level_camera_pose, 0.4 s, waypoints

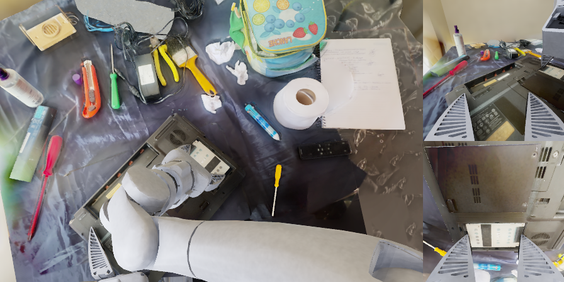R 13 732 156, 31 88 36, -75 -1 66, 101. L -173 725 5, -17 44 88, 98 0 19, 118. Camera 781, 4 96 28, 100 -4 0
R503683289531588536425499566101 L457681251483544588598500519118

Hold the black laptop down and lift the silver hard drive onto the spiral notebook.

R504681289531588537425499566102
